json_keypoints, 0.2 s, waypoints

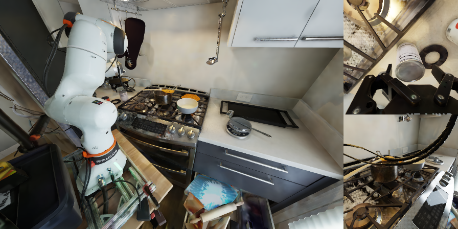R 377 594 125, 11 19 -98, -89 46 -1, 89. Camera -13 -456 570, 58 56 -59, 68 -73 -2
{"arm": {"points": [363.8, 571.3, 242.4, 424.7, 568.9, 125.7, 328.4, 619.1, 124.9]}}

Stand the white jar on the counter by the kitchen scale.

{"arm": {"points": [364.7, 573.6, 232.1, 425.8, 572.9, 115.4, 329.9, 623.7, 115.4]}}
